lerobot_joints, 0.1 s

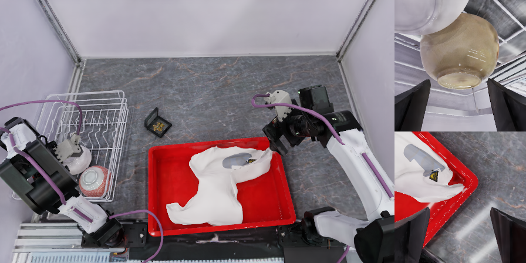R joints 12 68 61 -52 -17 -29, 257 -213 177, 42 40 -81, 72 -70 3, 85. L joints 45 96 65 -60 -5 99, 174 544 75, -8 5 -100, -82 -57 4, 75. Camera -152 15 957, 48 3 -87, 0 -100 -3
{"right_j1.pos": 12.0, "right_j2.pos": 67.6, "right_j3.pos": 60.7, "right_j4.pos": -51.6, "right_j5.pos": -16.9, "right_j6.pos": -29.0, "right_grip.pos": 100, "left_j1.pos": 44.8, "left_j2.pos": 95.6, "left_j3.pos": 65.4, "left_j4.pos": -60.3, "left_j5.pos": -5.5, "left_j6.pos": 98.9, "left_grip.pos": 88}

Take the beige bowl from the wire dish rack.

{"right_j1.pos": 12.0, "right_j2.pos": 67.6, "right_j3.pos": 60.7, "right_j4.pos": -51.6, "right_j5.pos": -16.9, "right_j6.pos": -29.0, "right_grip.pos": 100, "left_j1.pos": 44.8, "left_j2.pos": 95.6, "left_j3.pos": 65.1, "left_j4.pos": -60.0, "left_j5.pos": -5.3, "left_j6.pos": 98.9, "left_grip.pos": 88}
